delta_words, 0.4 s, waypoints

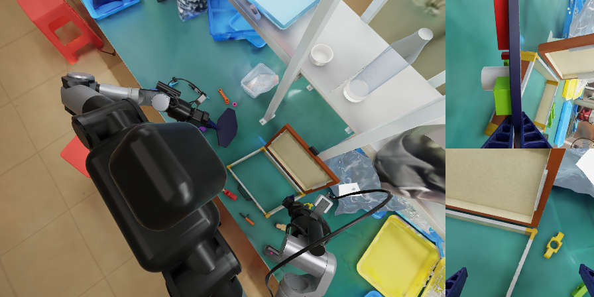R 304 801 -28, 37 81 47, 80 -1 -60, 103. L -25 909 308, 84 50 -20, 48 -87 -13, 8. Camera 1044, 0 97 23, 100 0 0

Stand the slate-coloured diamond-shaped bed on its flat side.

L up 19 near 13 tipnear 29 ccw 21 tipleft 5 close 8
